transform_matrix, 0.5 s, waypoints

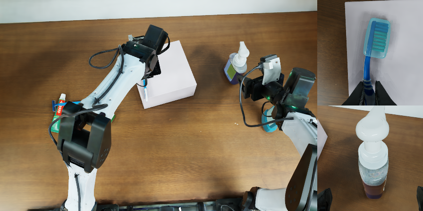R 412 -297 131, 82 27 -51, 31 -95 -2, 86. L 456 62 112, 39 9 -92, 22 -98 0, 11. Camera 22 29 899, 36 -2 -93, -5 -100 0
right matrix: 0.490 0.305 0.816 0.412 0.141 -0.952 0.271 -0.297 0.860 -0.018 -0.510 0.131; gripper: 0.086
left matrix: 0.895 0.219 0.388 0.456 0.200 -0.976 0.089 0.062 0.398 -0.002 -0.917 0.112; gripper: 0.011

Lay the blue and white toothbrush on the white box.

right matrix: 0.490 0.307 0.816 0.412 0.141 -0.952 0.273 -0.297 0.860 -0.018 -0.510 0.131
left matrix: 0.883 0.244 0.400 0.462 0.223 -0.970 0.098 0.064 0.412 0.003 -0.911 0.111; gripper: 0.000
